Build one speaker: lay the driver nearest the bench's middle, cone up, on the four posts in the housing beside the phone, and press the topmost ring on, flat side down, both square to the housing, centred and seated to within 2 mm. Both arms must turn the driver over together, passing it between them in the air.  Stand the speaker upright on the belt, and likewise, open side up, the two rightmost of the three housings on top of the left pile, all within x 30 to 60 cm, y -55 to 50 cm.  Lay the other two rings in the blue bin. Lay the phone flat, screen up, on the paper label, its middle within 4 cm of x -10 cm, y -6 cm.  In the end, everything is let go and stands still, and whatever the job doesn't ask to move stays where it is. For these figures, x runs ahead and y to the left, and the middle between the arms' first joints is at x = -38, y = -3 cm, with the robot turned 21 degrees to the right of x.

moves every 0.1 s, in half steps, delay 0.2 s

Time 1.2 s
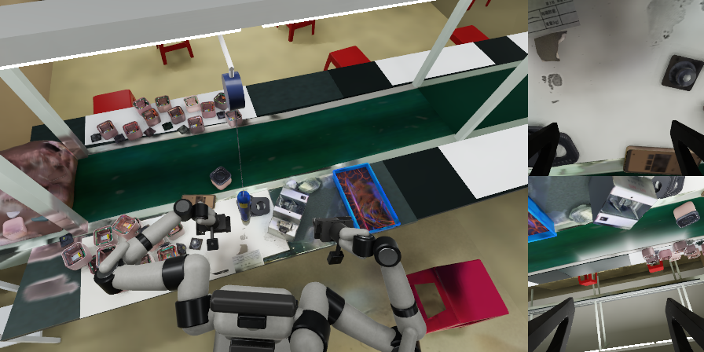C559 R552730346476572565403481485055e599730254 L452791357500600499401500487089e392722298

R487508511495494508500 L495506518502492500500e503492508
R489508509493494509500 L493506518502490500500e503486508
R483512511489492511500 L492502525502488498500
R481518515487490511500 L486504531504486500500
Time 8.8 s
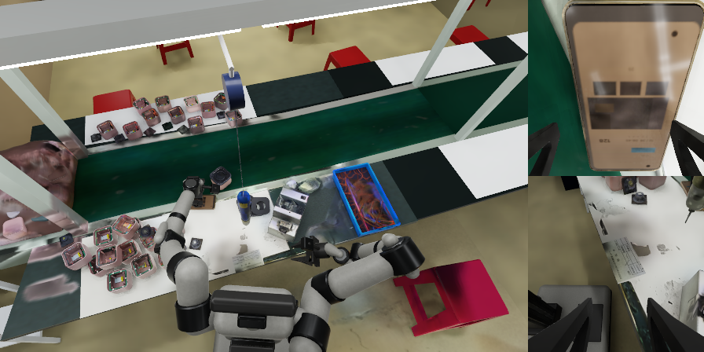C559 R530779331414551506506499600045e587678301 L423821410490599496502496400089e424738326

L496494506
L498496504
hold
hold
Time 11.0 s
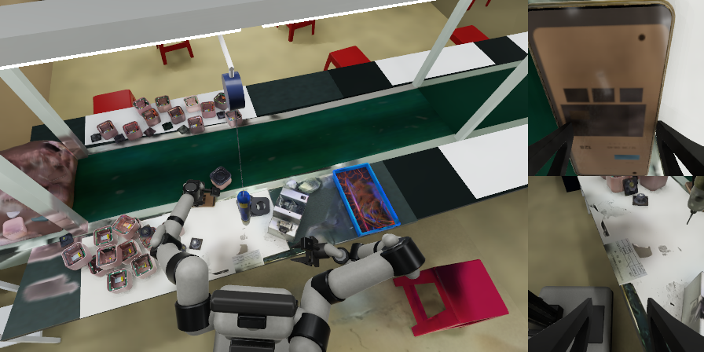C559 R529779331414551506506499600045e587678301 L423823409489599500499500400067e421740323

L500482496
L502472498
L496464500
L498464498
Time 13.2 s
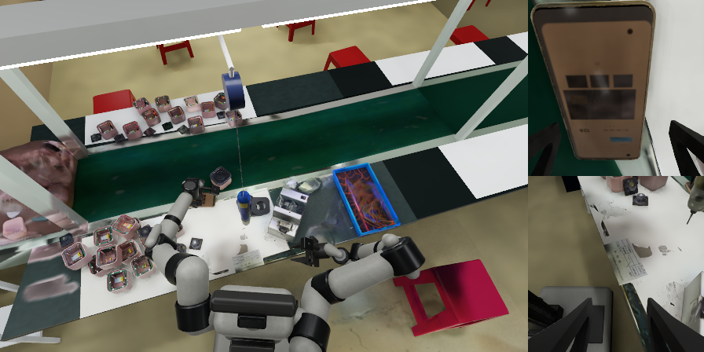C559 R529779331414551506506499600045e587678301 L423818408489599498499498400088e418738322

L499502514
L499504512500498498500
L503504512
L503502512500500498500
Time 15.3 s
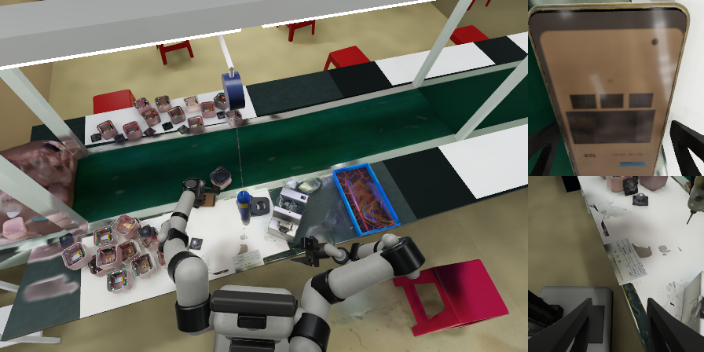C559 R529779331414551506506499600045e587678301 L423825411491600496500496400089e427739327

L500498502502500500488
L500498502502500500488
L502500504500502500488
L498488502
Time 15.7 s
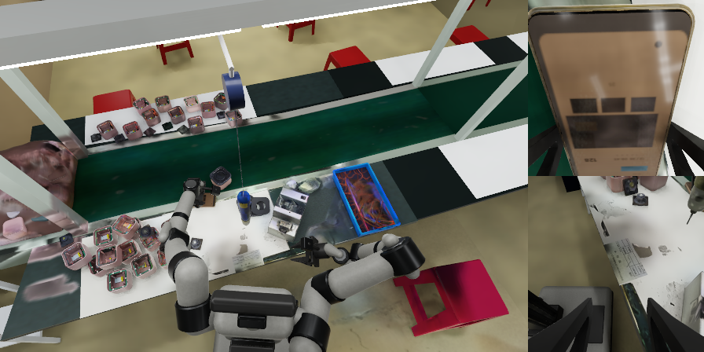C559 R529779331414551506506499600045e587678301 L424825411492600496500496400080e428739328

L498474500
L502466502
L496468498
L494470496
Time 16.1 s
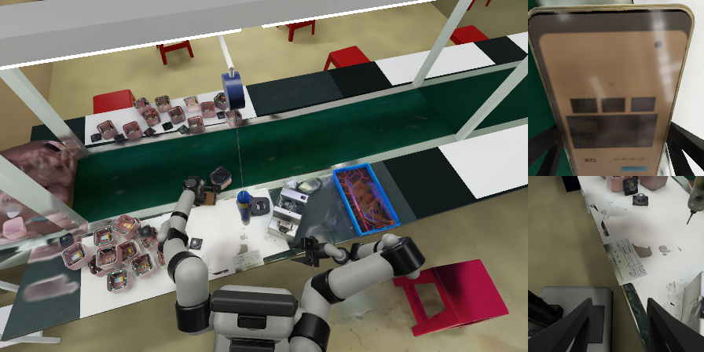C559 R529779331414551506506499600045e587678301 L424822411492600497499497400080e426738327

L496474500
L498484502
L500492500
L502496498
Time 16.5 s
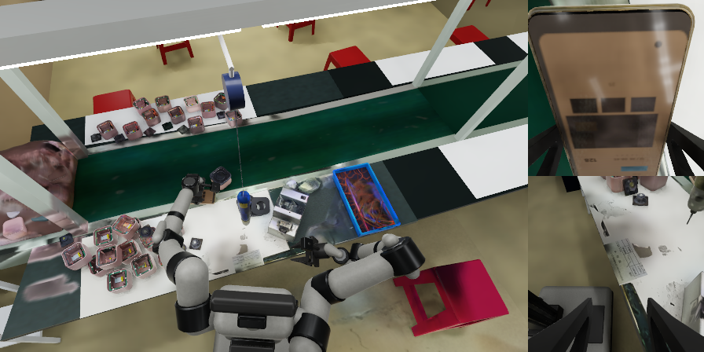C559 R529779331414551506506499600045e587678301 L423818411492600497499497400080e423737326

L502496498
hold
hold
hold
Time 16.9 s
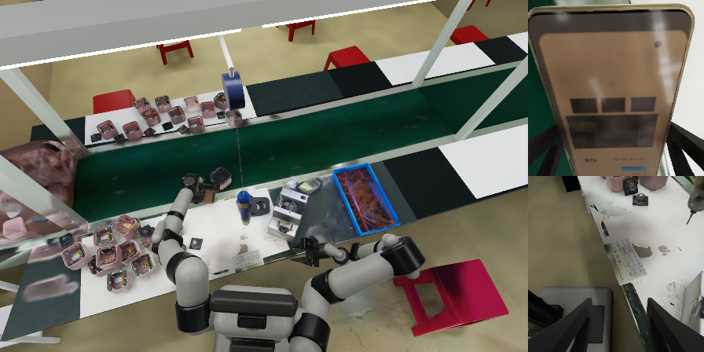C559 R529779331414551506506499600045e587678301 L423817411492600497499497400080e423737326

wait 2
L500496502502500502490e496500498
L500490500503502508490e492498495
L502482498505506514490e483494491
L505478492505508518490e477490485
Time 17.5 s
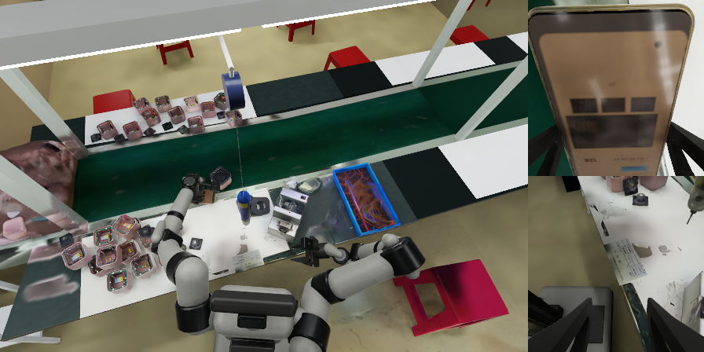C559 R529779331414551506506499600045e587678301 L424816411490599497499497400080e421736325

L511474483507510522490e471486482
L514474471508512524490e466484478
L525480452505514522490e462482474
L528488432503514520490e462478470
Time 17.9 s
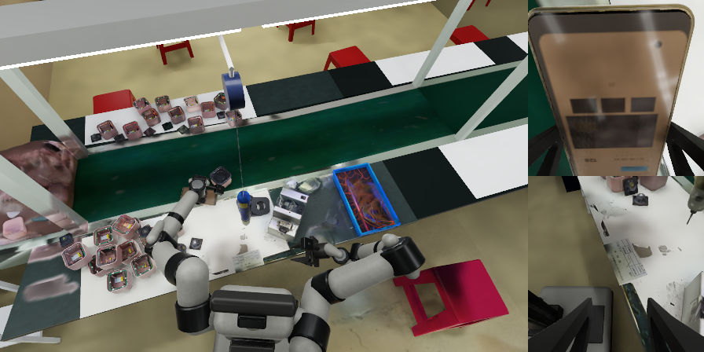C559 R529779331414551506506499600045e587678301 L428812407477597502491500400080e417734322

L532494414501512516490e460476469
L531498398499510512490e462476466
L529500390497510508490e464474466
L526500386494506504490e468474468
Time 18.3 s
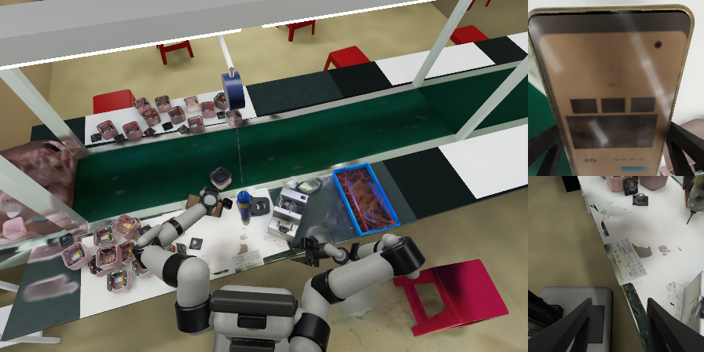C559 R529779331414551506506499600045e587678301 L436811392468595505483499401080e410731317

L521498392494502500490e472476470
L516494409496502498490e476478474
L509494431496500500490e483482479
L503494460e491490489
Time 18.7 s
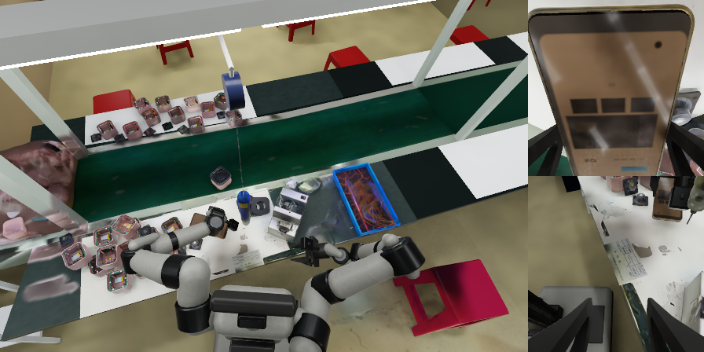C559 R529779331414551506506499600045e587678301 L442812369467594501479494403080e405726311

L499496488e496496494
L498496502
L496498504
L498500502
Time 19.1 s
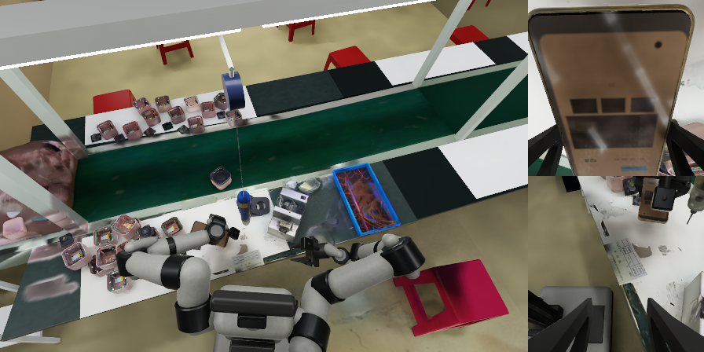C559 R529779331414551506506499600045e587678301 L443811361467594499479492403080e403724309

hold
hold
hold
hold
L522510493500500496490e504510502
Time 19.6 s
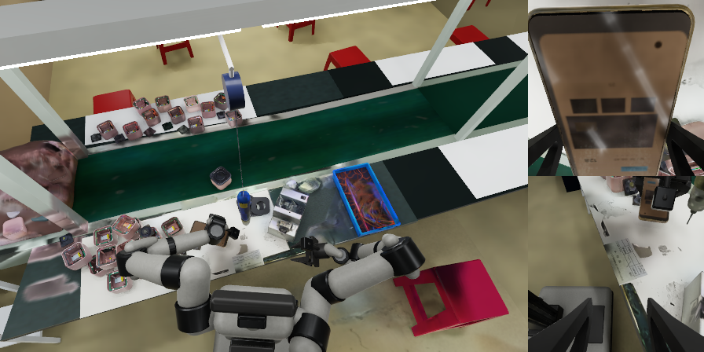C559 R529779331414551506506499600045e587678301 L443811362467594500479493403080e403725309

L580530469501500486490e521538511
L648548438502502474490e543570519
L694554409498504464490e559588520
L681534414500502466490e561582516
L623514444501500478490e547554509
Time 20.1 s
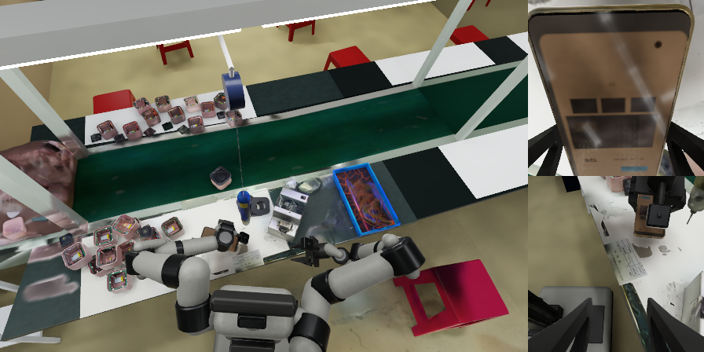C559 R529779331414551506506500600045e587678301 L465818351479598500480495402080e409733311

L559500480501500490490e522524505
L514500499
hold
hold
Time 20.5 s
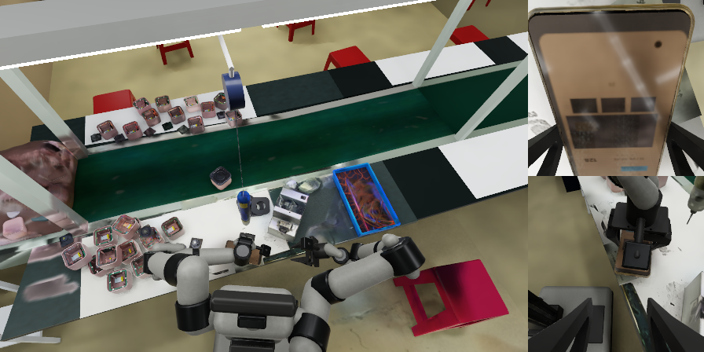C559 R529779331414551506506500600045e587678301 L481819343489599499479497402080e415742313

hold
L504512502
L506524504502500498490
L506522504
L508516499
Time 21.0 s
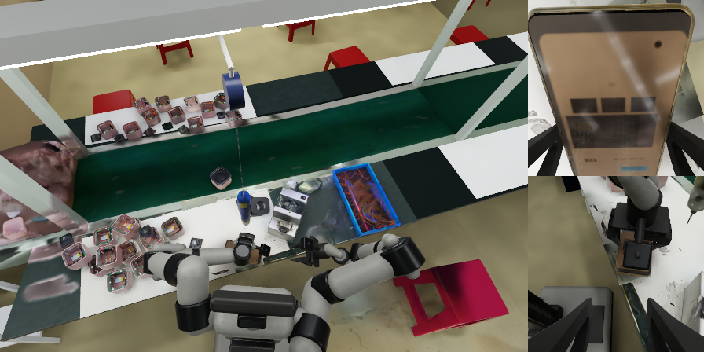C559 R529779331414551506506500600045e587678301 L480821344489599500480497402080e415742313

L508512501
L506510506
L504510504
L506506504502502500514
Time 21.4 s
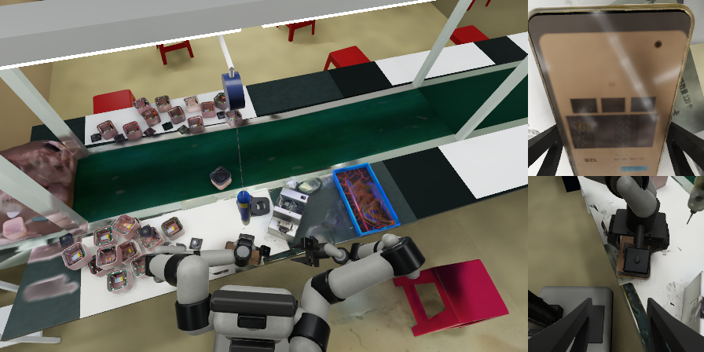C559 R529779331414551506506500600045e587678301 L480824344489599500481498402080e416744312

L506502504502502500510
L506500502502502498509
hold
hold
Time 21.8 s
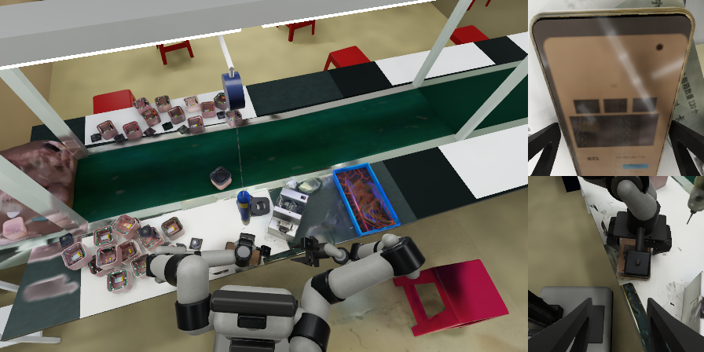C559 R529779331414551506506500600045e587678301 L481825344489599501480498402088e417745311

L504502498
L504500498
L496490498498500500500
L488480499
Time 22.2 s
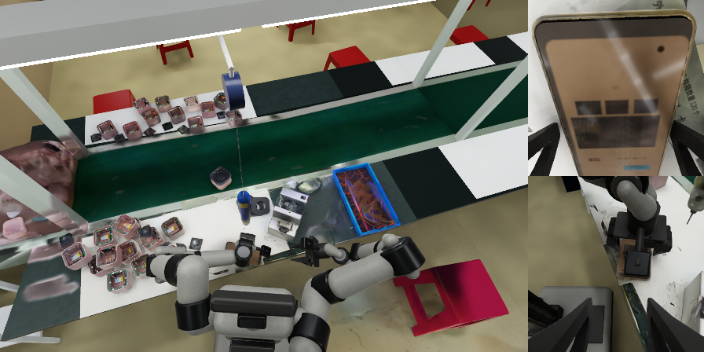C559 R529779331414551506506500600045e587678301 L481825344490599501480499402089e416745311

L480476499498496502500
L478474497
L482480495
L476484498496496502500
